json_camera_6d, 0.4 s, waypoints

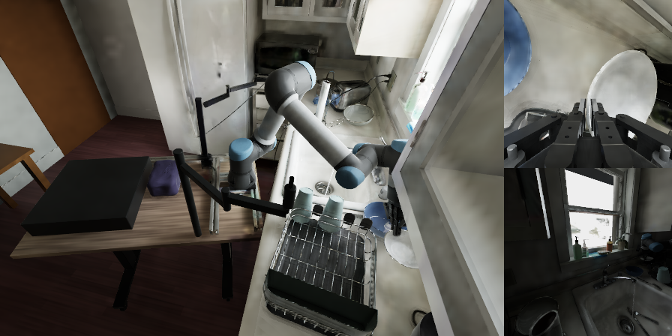R 489 209 832, 3 97 23, 10 23 -97, 6. Camera 877, 0 -76 -66
{"arm": {"position": [0.489, 0.209, 0.832], "rotation": [0.995, -0.054, 0.088, 0.098, 0.226, -0.969], "gripper": 0.006}}

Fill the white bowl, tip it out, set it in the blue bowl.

{"arm": {"position": [0.472, 0.109, 0.893], "rotation": [0.993, -0.076, 0.094, 0.106, 0.175, -0.979], "gripper": 0.000}}
